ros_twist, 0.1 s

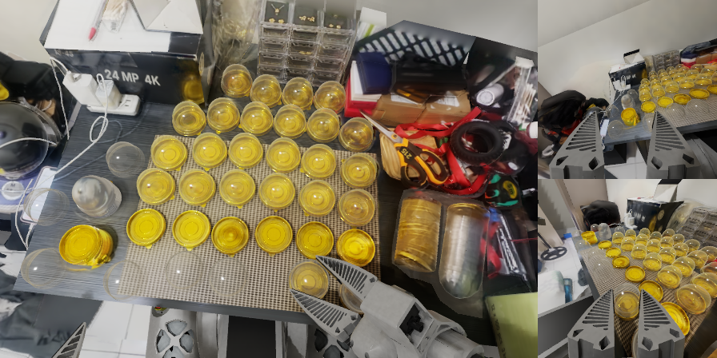R 422 -95 52, 48 57 -67, 77 -64 0, 57. L 354 273 156, 92 3 -39, -9 -95 -30, 119. Camera 365 -18 611, 38 -2 -93, 0 -100 2

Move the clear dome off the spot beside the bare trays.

right_twist: {linear: {x: 0.003, y: -0.004, z: 0.002}, angular: {x: 0.00, y: 0.00, z: 0.00}}
right_gripper: {position: 0.057}
left_twist: {linear: {x: 0.000, y: 0.000, z: 0.000}, angular: {x: 0.00, y: 0.00, z: 0.00}}
left_gripper: {position: 0.119}
